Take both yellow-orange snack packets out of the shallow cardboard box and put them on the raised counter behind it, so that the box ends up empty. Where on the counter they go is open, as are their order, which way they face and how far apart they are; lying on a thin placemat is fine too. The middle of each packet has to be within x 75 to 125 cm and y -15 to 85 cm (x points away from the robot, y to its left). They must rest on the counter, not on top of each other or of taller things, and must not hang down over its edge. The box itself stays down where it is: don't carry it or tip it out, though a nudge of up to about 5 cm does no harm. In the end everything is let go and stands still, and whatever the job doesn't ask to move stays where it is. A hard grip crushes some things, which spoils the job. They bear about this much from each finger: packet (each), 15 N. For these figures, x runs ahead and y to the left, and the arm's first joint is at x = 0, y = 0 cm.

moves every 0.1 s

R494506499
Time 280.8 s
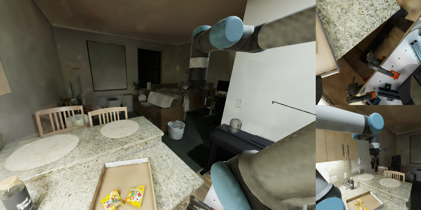C517 R543537371500600498599499487085

R487513498
R472530496
R458546493
R445563490500501500500
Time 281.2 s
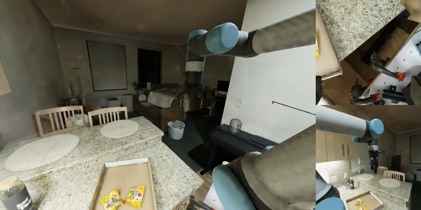C517 R538542371500600498599500487085

R435576488
R429585486
R426591485
R426595484500501500500
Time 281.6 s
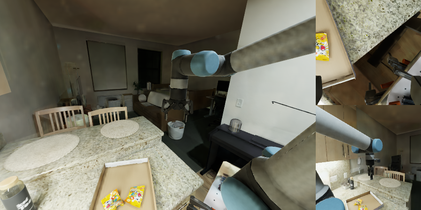C517 R521561369500600499599500487085

R427597483
R429599483500502500500
R431600483
R433602484
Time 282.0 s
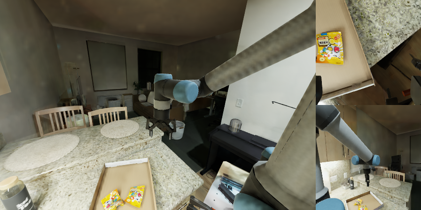C517 R505581366500600500599500486085

R435603484
R438605485500501500500
R441607485
R445608486500502500500
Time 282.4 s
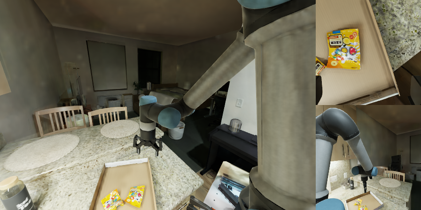C517 R489605364500600500599500485085

R448610487
R455608489
R461606490
R471595492
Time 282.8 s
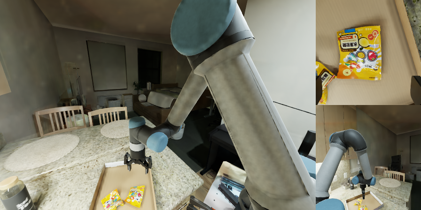C517 R476634361499600500599501484085

R479585494
R487567495
R493552496
R497534497
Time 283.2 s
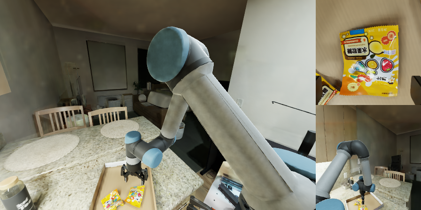C517 R472651360499600500599501483085

R499521497
R501512498
R501507498
R501504498
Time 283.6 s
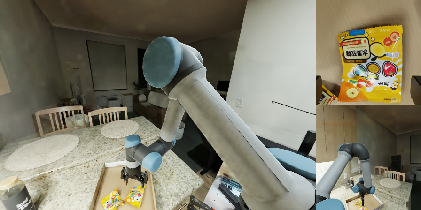C517 R471655360499600500599500483085

R501501498
hold
hold
hold
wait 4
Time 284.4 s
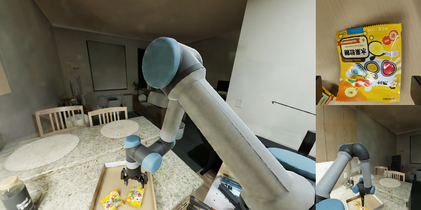C517 R472655359500600500599500483085

hold
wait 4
R502506501
R504511501500499500500
R505523501500498500500
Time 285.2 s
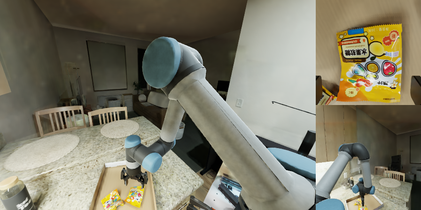C517 R472655360499600500599500484085

R507534501500497500500
R506540501
R504543501
R503539501
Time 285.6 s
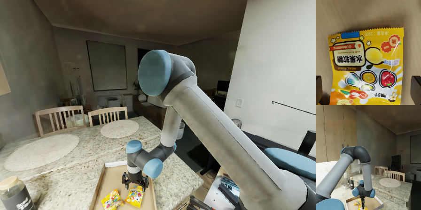C517 R473662360499600500599501486085

R502535501
R501528501
R501522501
R501515501
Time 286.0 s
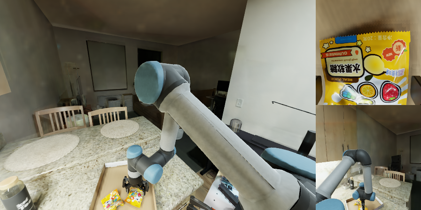C517 R473670360499600500599501486085

R501510501
R501507501
R500505501
R500504501500499499494
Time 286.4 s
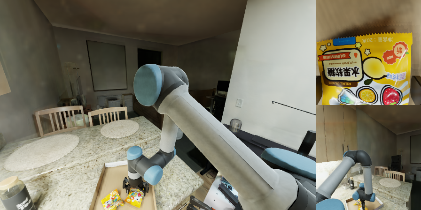C517 R473672360499600500599500486085

R500502500500499500494
R500501500500499500494
hold
hold
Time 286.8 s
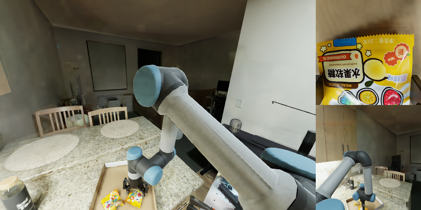C517 R473672360500600500599500487079

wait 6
R501493500
R500487500
R500470502
R499454504
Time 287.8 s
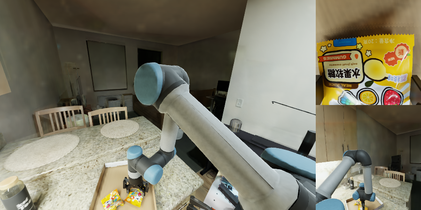C517 R473671360500600500599500487079

R497439510
R495429516
R495436516
R496445515
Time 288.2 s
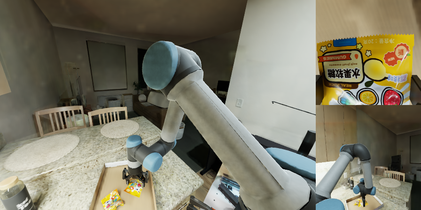C517 R473655363500600500599500487079

R497462510
R498476506
R499486504
R499492502
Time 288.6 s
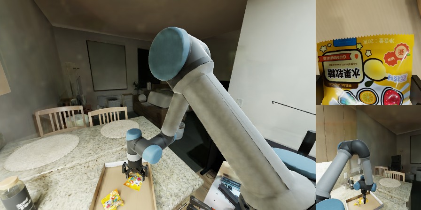C517 R472648364500600500599500487079

R499495502
R499497501
hold
hold
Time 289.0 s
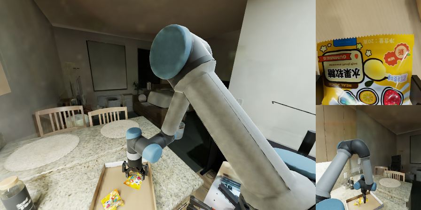C517 R472647365500600500599500487079

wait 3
R498496507
R496492514
R491482533500498500500
R487474551500495500500
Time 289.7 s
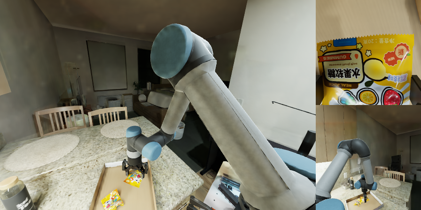C517 R471645368500600500599500487079

R482468572500491500500
R478465588500488500500
R475466600500486500500
R474469607501485500500
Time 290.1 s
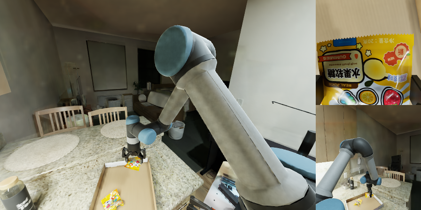C517 R466638387500600500600500496079

R473474611500485500500
R473479613500484500500
R473485614500484499500
R474489614500484499500
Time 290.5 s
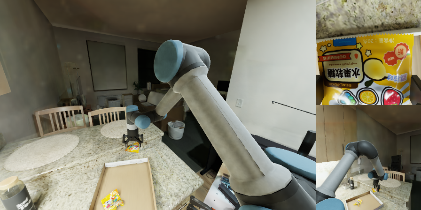C517 R460632411499600500600501508079

R474495614500484499500
R474499615500484499500
R475506612500484500500
R475512609500484500500
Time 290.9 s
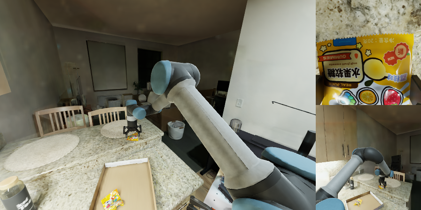C517 R452630442500600500597500523079

R478519598500488500500
R480525588499492500500
R485531569499496499500
R489535554
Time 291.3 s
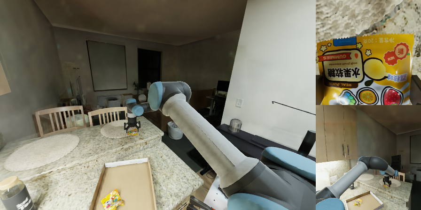C517 R446634464499600500595501531079

R493534535
R497532520
R499524510
R501517504
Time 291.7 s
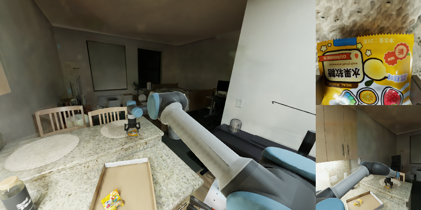C517 R445641471500600500595500531079

R501512502
R502508500
R502507500500500500506
R502506500500500500506
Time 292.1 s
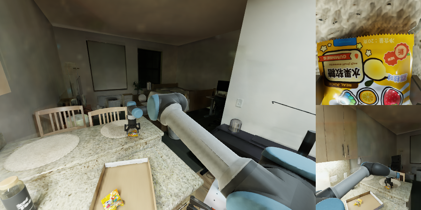C517 R445642471500600500595500531079

R502505500500500500506
R501505499500500500506
R501504499
R500502499
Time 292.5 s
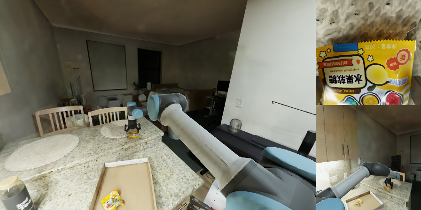C517 R445643471500600500595500531085

hold
hold
hold
hold
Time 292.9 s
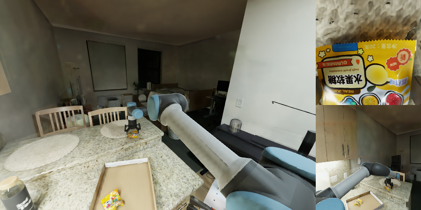C517 R445643471500600500595500531085

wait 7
R500490500
R500481500
R500470490
R499461480
R499462454500498500500
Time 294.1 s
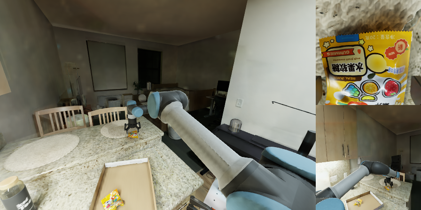C517 R445639469500600500595500531085

R498466431500497500500
R498474410500493500500
R498482396501490500500
R499489387501487500500
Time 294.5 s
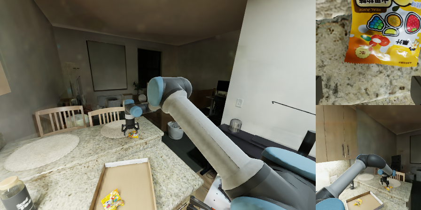C517 R445633449500600499593500535085

R499495383501485501500
R500501381501484501500
R500505380501484501500
R499509380500484501500
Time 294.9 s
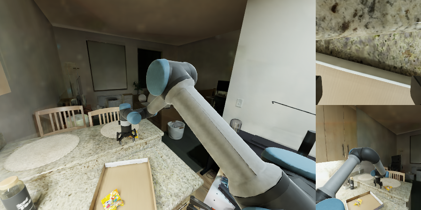C517 R445633425500600500589500545085

R499513380500484501500
R499517381500484500500
R499520382500484500500
R499525383501484501500
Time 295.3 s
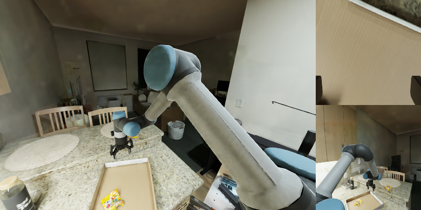C517 R445638392501600499581500558085

R499529384501484501500
R499534391501484501500
R499537397500485501500
R499538412500489501500
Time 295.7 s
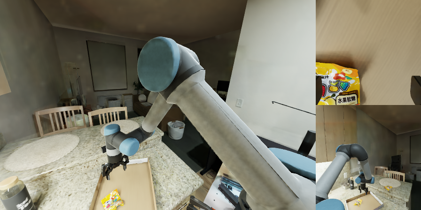C517 R445646366500600500573500568085

R500539424500492500500
R501534443500496500500
R501529457
R501520472
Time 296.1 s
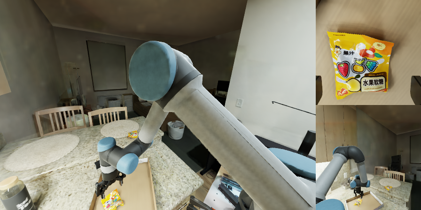C517 R445654351500600500570500572085

R501513483
R501508491
R501505495
R501503498
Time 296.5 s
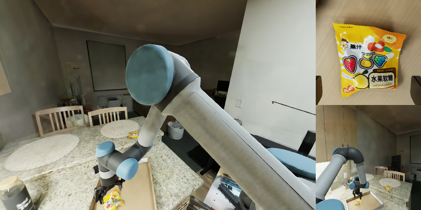C517 R445657348500600500570500572085

hold
hold
hold
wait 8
R499498500
